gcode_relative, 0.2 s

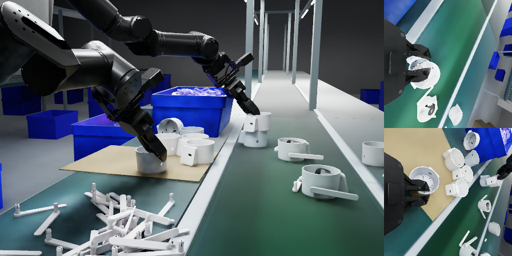R 319 200 48, 35 50 -79, 77 -63 -6, 7. L 558 674 97, 61 22 -76, 43 -90 9, 28. Camera 592 -801 319, -18 97 -18, 98 19 0

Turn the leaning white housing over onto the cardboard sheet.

T1 G91 G1 X0.1 Y0.0 Z-0.3 A-0.3 B-0.1 C0.3 S29.8
T2 G91 G1 X1.4 Y0.2 Z-3.9 A-0.1 B0.4 C-0.2 S0.0
